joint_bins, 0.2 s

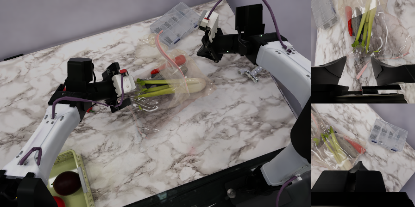R joints -9 107 79 -21 -40 -40, 472 -286 134, 59 56 -58, 70 -71 4, 0. L joints -25 122 92 -20 43 57, 444 6 95, 14 -81 -57, -97 1 -26, 87. Camera 143 -10 743, 31 -10 -95, -33 -94 -1

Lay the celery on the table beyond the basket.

128 128 128 128 128 128 0 128 128 127 129 128 127 252
